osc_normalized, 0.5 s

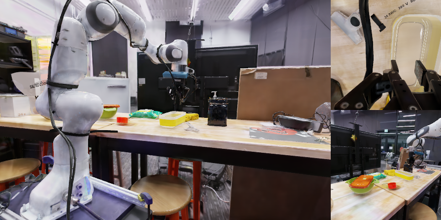R 557 -186 148, 4 6 -100, -4 100 5, 32. Camera -391 -571 232, 89 44 -13, 44 -90 1

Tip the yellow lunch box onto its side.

[-0.002, -0.038, -0.010, 0.026, 0.025, -0.019, 0.28]
